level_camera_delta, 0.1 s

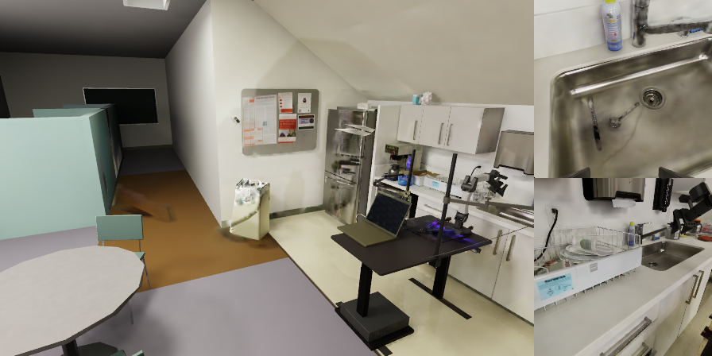R 2096 880 2479, 81 58 10, 10 3 -99, 73. Camera 1067, 0 28 96, 100 0 0

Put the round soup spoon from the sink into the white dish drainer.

R527554509499517506494
